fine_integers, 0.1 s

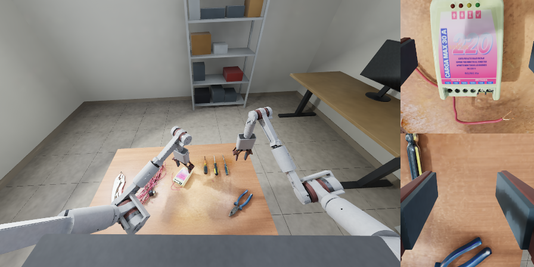R 596 -217 129, 0 -1 -100, 4 -100 1, 45. L 553 125 83, 0 0 -100, -53 -85 1, 78. Base. Camera 114 0 816, 71 3 -70, 1 -100 -3
59637,-21679,12871,31333,586,64,4524,55302,12536,8327,30148,-8654,-13,7820,0,0,0

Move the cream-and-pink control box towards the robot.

59638,-21683,12873,31330,567,80,4620,55386,12715,8048,30156,-8602,80,7820,0,0,0
